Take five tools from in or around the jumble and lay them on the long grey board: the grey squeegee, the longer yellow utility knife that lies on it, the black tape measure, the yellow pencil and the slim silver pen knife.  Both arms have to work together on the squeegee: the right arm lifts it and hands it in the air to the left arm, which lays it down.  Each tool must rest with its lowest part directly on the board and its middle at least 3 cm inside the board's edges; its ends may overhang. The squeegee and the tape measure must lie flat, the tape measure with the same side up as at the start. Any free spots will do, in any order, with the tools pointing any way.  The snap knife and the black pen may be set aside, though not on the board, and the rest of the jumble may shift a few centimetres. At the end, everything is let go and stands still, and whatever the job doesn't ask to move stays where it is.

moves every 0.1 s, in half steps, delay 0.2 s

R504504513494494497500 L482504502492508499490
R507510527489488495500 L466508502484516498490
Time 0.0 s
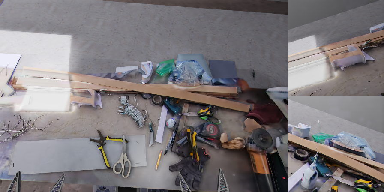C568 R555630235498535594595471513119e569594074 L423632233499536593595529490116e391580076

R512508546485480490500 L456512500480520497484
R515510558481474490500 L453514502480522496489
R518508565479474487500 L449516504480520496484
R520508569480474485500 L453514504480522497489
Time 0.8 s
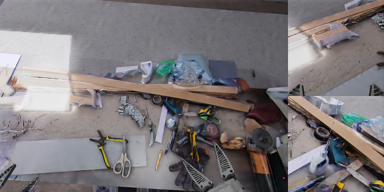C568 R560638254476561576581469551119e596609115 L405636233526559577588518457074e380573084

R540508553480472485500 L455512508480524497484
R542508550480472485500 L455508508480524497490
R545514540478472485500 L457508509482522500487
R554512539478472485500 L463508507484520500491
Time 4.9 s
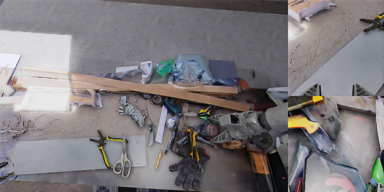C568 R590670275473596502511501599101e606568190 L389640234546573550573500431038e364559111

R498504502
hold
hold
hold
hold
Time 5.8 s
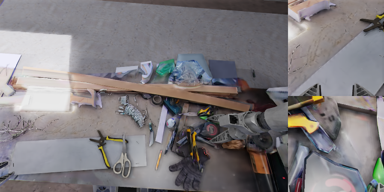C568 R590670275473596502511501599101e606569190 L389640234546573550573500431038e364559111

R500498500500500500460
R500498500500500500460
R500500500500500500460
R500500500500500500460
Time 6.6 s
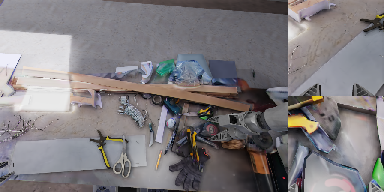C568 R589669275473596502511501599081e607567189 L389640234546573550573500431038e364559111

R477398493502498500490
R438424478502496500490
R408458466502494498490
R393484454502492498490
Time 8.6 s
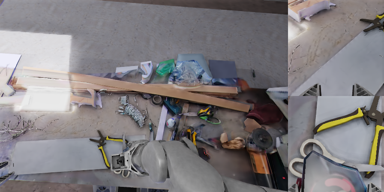C568 R485653243473596496485500599081e578562214 L389640234546573550573500431038e364559111

R374504492500490500490
R384504491500492500490
R392504492500492500490
R412508495500494500490
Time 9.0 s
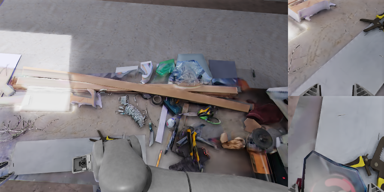C568 R463654242474596494480501598081e560564220 L389640234546573550573500431038e364559111

R422512494500494500490
R442526495
R458538495500496498490
R480540496
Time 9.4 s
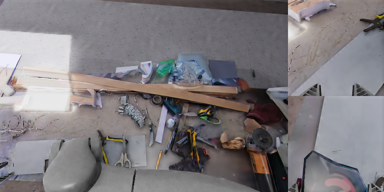C568 R448656242473596493477501597081e545567221 L389640234546573550573500431038e364559111

R492532497
R502528500e502504500
R502524502e502502500
R501516504
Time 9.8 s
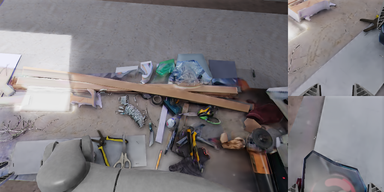C568 R445663241474596492476501597081e540569221 L389640234546573550573500431038e364559111

R501516504
R504518502
R502516502
R502514502
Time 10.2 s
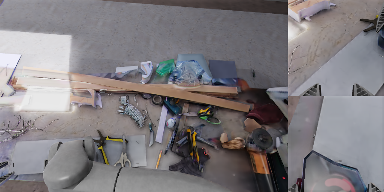C568 R445666241474596493476501597081e540570220 L389640234546573550573500431038e364559111

R502512502
R504510502
R504510502
R504508502502498500514
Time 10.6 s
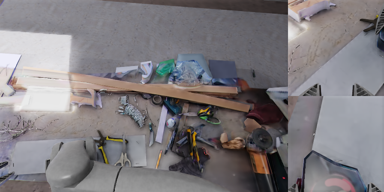C568 R445667241474596492476501597081e540571220 L389640234546573550573500431038e364559111

R504506502502498500514
R504506502500500500514
R504506502
R506506503
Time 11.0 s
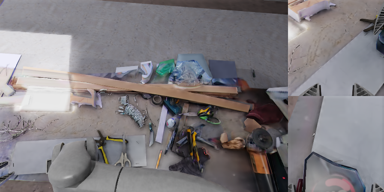C568 R445668241473596493475501597093e541572220 L389640234546573550573500431038e364559111

R504504502
hold
hold
hold
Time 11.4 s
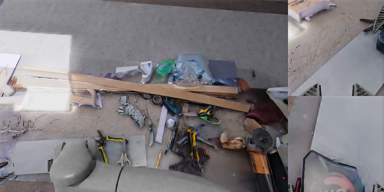C568 R445668241474596493476501597094e541571220 L389640234546573550573500431038e364559111

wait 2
R500474498
R500448500
R514432502502514500500
R530434502502526500500
R540462501502528500500
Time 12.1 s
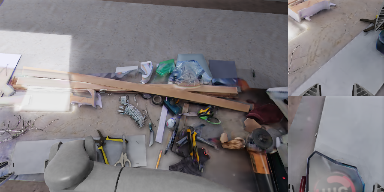C568 R447659240473596494481500598094e543570221 L389640234546573550573500431038e364559111

R538486499502528500500
R535500492500526500491e523522497
R534504490498522500491e526496501
R534498504502522500493
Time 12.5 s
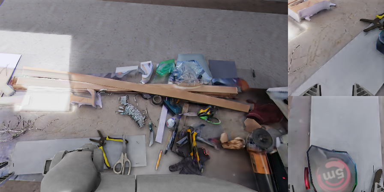C568 R452656239472596499498500600089e547572221 L389640234546573550573500431038e364559111

R535496508504522499500
R534496502502524500495e530498500
R534496502502526500500
R535498506502528500495
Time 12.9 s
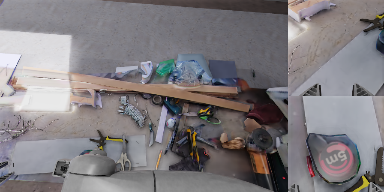C568 R459656238472596505517500599079e554572220 L389640234546573550573500431038e364559111

R536498503502528500500
R548498502504536501493e567456496
R556494505506544503494e578446492
R557484513508548503491
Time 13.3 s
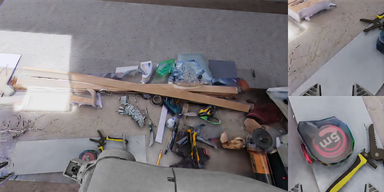C568 R468658236475596511539500592070e564570219 L389640234546573550573500431038e364559111

R560486508506548503494
R560492502504548502492
R559496497502546502495e555462481
R559498493502546502492e546426484
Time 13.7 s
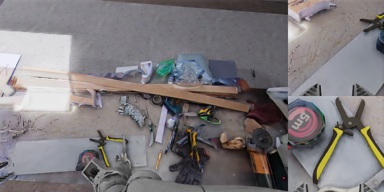C568 R479656237478595521565498576059e575563216 L389640234546573550573500431038e364559111

R554482507506546503495
R553480509506548503491
R560486504506552503494e516412486
R562484504506552503491e508416487
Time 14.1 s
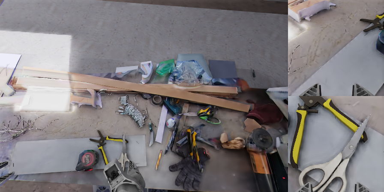C568 R494658234487595527589499545045e584551212 L389640234546573550573500431038e364559111

R556480505508550503494
R558486501506550501490
R565492494504552501494e493456495
R561492498504550501492e492464497
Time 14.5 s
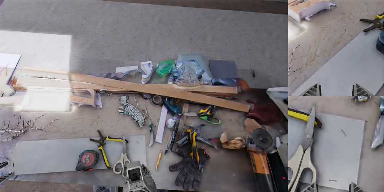C568 R505657233496595532599499513033e586541210 L389640234546573550573500431038e364559111

R553492499504546502495
R545496496504538502494
R543500491502532500500e496490499
R533500492500522500500e494488501
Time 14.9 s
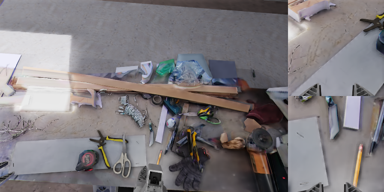C568 R516656233506594535598501480023e585537210 L389640234546573550573500431038e364559111

R520496499502516500500
R516496498500512500500
R513498494500510500500
R506498497500506500500
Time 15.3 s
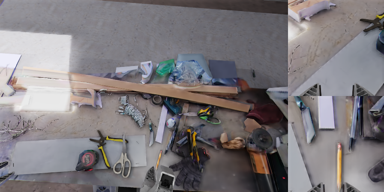C568 R522656232511594534595501467021e585537210 L389640234546573550573500431038e364559111

R501500496
hold
hold
R498496500
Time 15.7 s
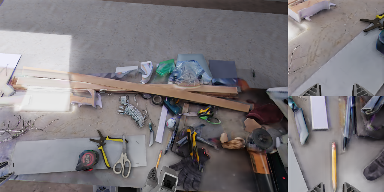C568 R523657232512594533594501465021e585537210 L389640234546573550573500431038e364559111

R498496500
hold
hold
hold
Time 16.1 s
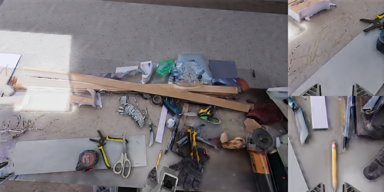C568 R523656232512594533594501465021e585538210 L389640234546573550573500431038e364559111

R506518513
R513538528
R516554532498498500500
R516558534
R515550526498496500500
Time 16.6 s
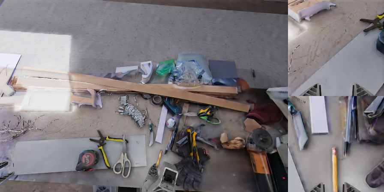C568 R525663238511594534594501465021e586540210 L389640234546573550573500431038e364559111

R512542516
R507534507
R504528501
R502522496
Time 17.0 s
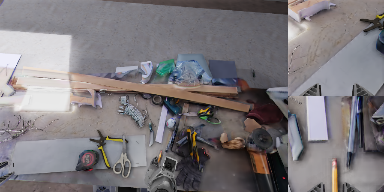C568 R526670242511594533594501466021e586543210 L389640234546573550573500431038e364559111

R502520496
R502516498
R504512499
R504508501
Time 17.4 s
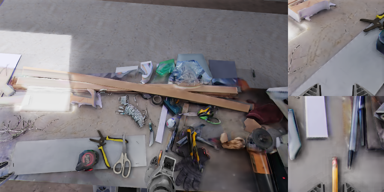C568 R526673241511594533594501467021e586545211 L389640234546573550573500431038e364559111

R502506500
R502504498
R502504498
hold
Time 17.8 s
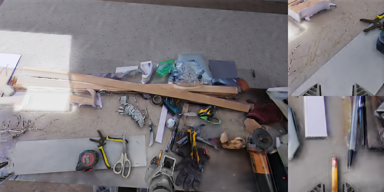C568 R526674241511594533594501467021e586545211 L389640234546573550573500431038e364559111

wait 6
R500502500
R500504500
hold
hold
R500502502
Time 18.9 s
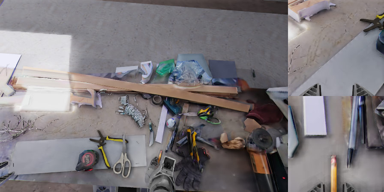C568 R527675241511594533594501467021e585546211 L389640234546573550573500431038e364559111

R500504502
R500504502
hold
R502502500
R502504500
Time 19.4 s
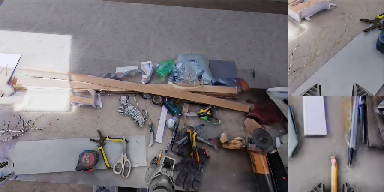C568 R526675241511594533594501467021e585546211 L389640234546573550573500431038e364559111

R500500500
hold
R500498500
R500496498
R500494498
R500496500
R502496500
R502496500
R502496500500500500480
R500496500500500500480
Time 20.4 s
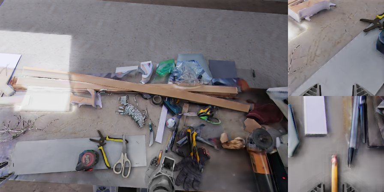C568 R526675241511594533594501467013e585546211 L389640234546573550573500431038e364559111

hold
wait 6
R500478500
R500454500
R470438512502484500496
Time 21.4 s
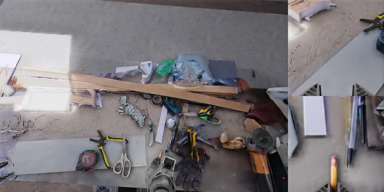C568 R527672240511594532594500467005e586543210 L389640234546573550573500431038e364559111

R445436521502470500496
R428458525502458500496
R422480530502454500496
R418492530502454500496
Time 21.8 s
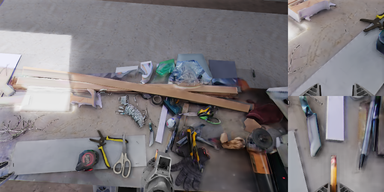C568 R518663243505594534599500485005e585537210 L389640234546573550573500431038e364559111

R420494528502454500496
R431500523500460500496
R439506521500466500496
R452516516502472502496
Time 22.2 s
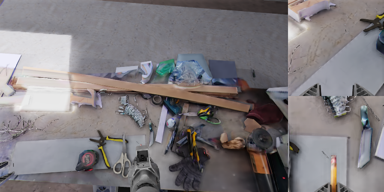C568 R501662248493594534598500519005e578534213 L389640234546573550573500431038e364559111

R461524509500478502496
R479528503498488500496
R492528501
R496524498
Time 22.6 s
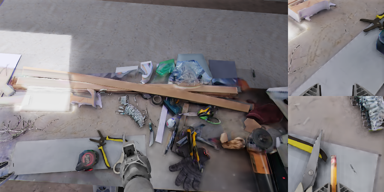C568 R495665250488594533595501531005e574535215 L389640234546573550573500431038e364559111

R500524498
R500520502
R500518502
R500516502
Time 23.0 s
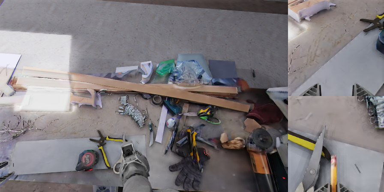C568 R494669250488594533595501532005e573537216 L389640234546573550573500431038e364559111

R500514502
R500512502
R502512502e492496503
R502512502e492496503
